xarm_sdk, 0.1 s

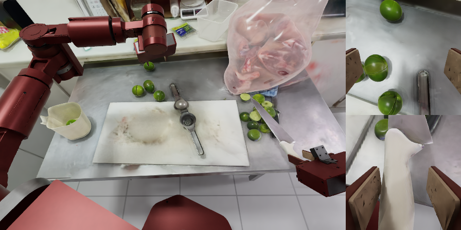R 462 -204 93, 49 40 -77, 64 -77 0, 39. L 646 375 159, 37 33 -87, 66 -75 0, 71. Base. Head 25 58. Camera 173 34 611, 46 30 -84, 42 -90 -9
right.set_servo_cartesian([462.2, -204.4, 92.9, 179.9, -39.3, 39.6])
right.set_gripper_position(451)
left.set_servo_cartesian([646.3, 374.8, 158.6, 179.9, -29.9, 41.6])
left.set_gripper_position(812)
base.move(0.0, 0.0, 0.0)
head.move(25.3, 58.0)

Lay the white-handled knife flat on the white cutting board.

right.set_servo_cartesian([448.1, -147.6, 92.3, 179.7, -39.1, 43.2])
right.set_gripper_position(0)
left.set_servo_cartesian([646.3, 374.9, 158.6, 179.9, -29.9, 41.7])
left.set_gripper_position(817)
head.move(25.2, 57.9)
